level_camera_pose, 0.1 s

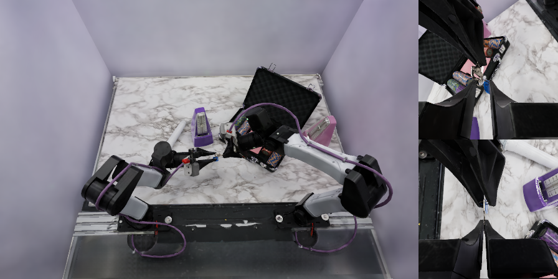R 59 778 380, -84 53 -4, -4 0 100, 2. L 17 793 376, 100 0 4, 3 58 -81, 19. Camera 941, 0 87 50, 100 0 0
R515695345416553496496500600002 L504698344600500504503558419019

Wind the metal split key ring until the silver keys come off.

R515695345416553496496500600000 L503697345600500504503557418009
